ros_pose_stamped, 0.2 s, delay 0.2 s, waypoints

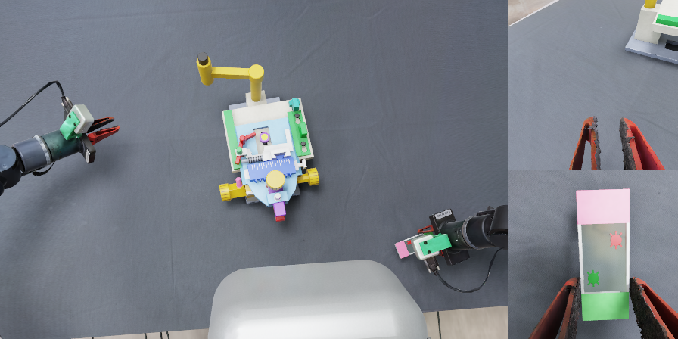R 236 -348 42, 4 29 -95, 97 21 11, 33. L 541 320 130, 45 -78 -45, -87 -48 -3, 19. Camera 169 47 1035, 26 -3 -97, -10 -99 0
right_pose: {position: {x: 0.2358, y: -0.3482, z: 0.0425}, orientation: {x: -0.614, y: -0.775, z: -0.131, w: 0.075}}
right_gripper: {position: 0.0334}
left_pose: {position: {x: 0.5413, y: 0.3196, z: 0.1301}, orientation: {x: 0.729, y: -0.439, z: 0.459, w: 0.255}}
left_gripper: {position: 0.0193}

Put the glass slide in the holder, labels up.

right_pose: {position: {x: 0.2727, y: -0.2631, z: 0.0550}, orientation: {x: -0.528, y: -0.819, z: -0.222, w: 0.046}}
right_gripper: {position: 0.0000}
left_pose: {position: {x: 0.5412, y: 0.3194, z: 0.1306}, orientation: {x: 0.730, y: -0.438, z: 0.457, w: 0.256}}
left_gripper: {position: 0.0182}
